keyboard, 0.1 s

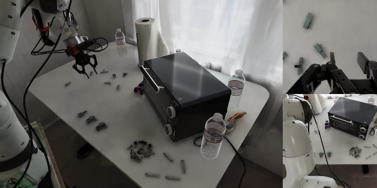R -324 564 912, 34 91 -25, -86 19 -47, 47. Camera 647, -5 62 78, 100 9 0

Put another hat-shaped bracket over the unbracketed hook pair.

> d2 f1 w12 i2 e1 j1 x1
